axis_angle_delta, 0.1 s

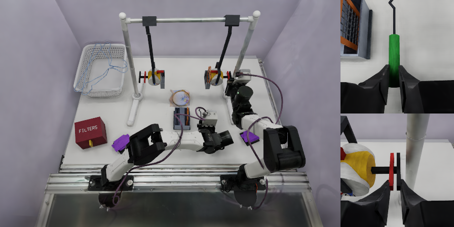R 445 -265 190, 100 0 -6, 0 -100 2, 17. L 244 -129 62, 86 0 -51, -1 -100 -1, 16. Camera -177 35 956, 50 0 -87, 0 -100 0

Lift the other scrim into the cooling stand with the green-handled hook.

right position: 0.0 0.0 0.0; gripper: 0.0
left position: -0.1 2.1 7.9; rotation: -0.11 -0.08 -0.99 13.1; gripper: 0.0
